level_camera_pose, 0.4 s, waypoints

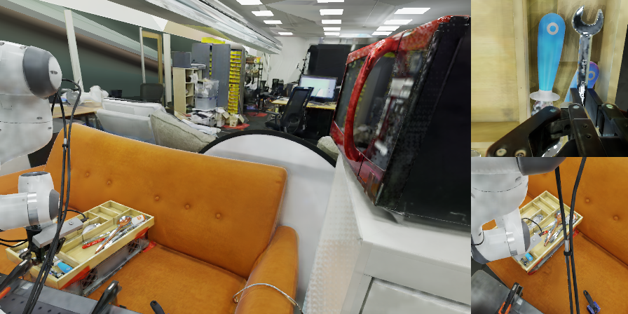R -627 684 629, -5 100 -8, -40 -10 -91, 11. Camera 838, 2 35 94, 100 -6 0
R343671407495600492460490409011

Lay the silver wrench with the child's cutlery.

R344671412496600496459495409024
